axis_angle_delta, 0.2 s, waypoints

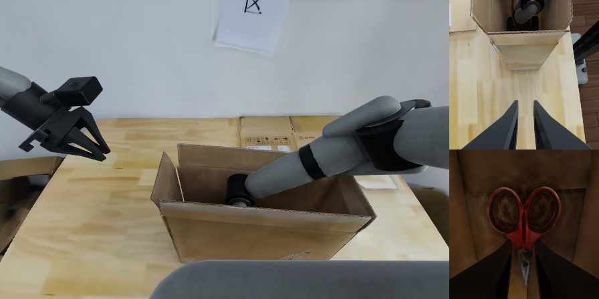R 316 56 31, -3 14 -99, 99 -10 -5, 22. L 331 276 381, -5 -57 -82, -100 9 0, 14. Base. Camera 66 62 671, 69 -1 -72, 0 -100 1

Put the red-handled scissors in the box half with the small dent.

right position: 0.0 0.0 -0.8; rotation: -0.94 0.09 -0.32 0.3; gripper: 0.0
left position: 0.0 0.0 0.0; rotation: 0.93 0.35 -0.05 0.8; gripper: 1.5
base: 0.0 0.0 0.0
